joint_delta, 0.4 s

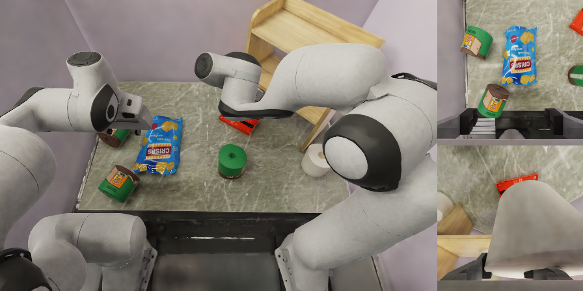R joints 14 6 17 -122 -58 122 -22, 547 -101 314, 49 -52 -70, 72 69 -1, 32. L joints 0 -39 -1 -159 0 120 46, 326 303 315, -1 2 -100, -2 -100 -2, 78. Camera -102 18 952, 51 -3 -86, -1 -100 3

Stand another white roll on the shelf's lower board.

R447472452492493574421495
